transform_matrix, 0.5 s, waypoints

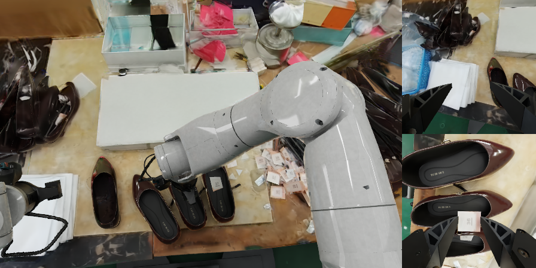R 311 2 84, -1 0 -100, 96 26 -1, 43. L 289 369 231, 38 21 -90, 18 -97 -15, 89. Camera 101 -20 915, 41 -3 -91, -8 -100 0
right matrix: -0.263 0.965 -0.012 0.311 0.965 0.263 0.003 0.002 0.006 -0.011 -1.000 0.084; gripper: 0.043
left matrix: 0.907 0.175 0.382 0.289 0.101 -0.973 0.206 0.369 0.408 -0.148 -0.901 0.231; gripper: 0.089

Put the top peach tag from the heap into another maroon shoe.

right matrix: -0.318 0.948 -0.005 0.312 0.948 0.318 -0.001 0.016 0.000 -0.005 -1.000 0.084; gripper: 0.039
left matrix: 0.907 0.176 0.382 0.289 0.102 -0.973 0.207 0.369 0.408 -0.149 -0.901 0.231
